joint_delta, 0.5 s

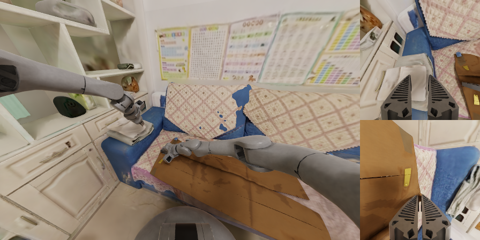R joints 15 -13 -106 -62 -28 -3 11, 649 174 50, 51 58 -64, 17 65 74, 8. L joints -76 49 141 -98 -112 35 31, 704 337 298, 65 16 -74, -27 -86 -43, 59. Base. Camera 39 24 705, 87 0 -50, 0 -100 0

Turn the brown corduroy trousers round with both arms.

R493515496525496508494492 L500500500500500500500501 B500500500
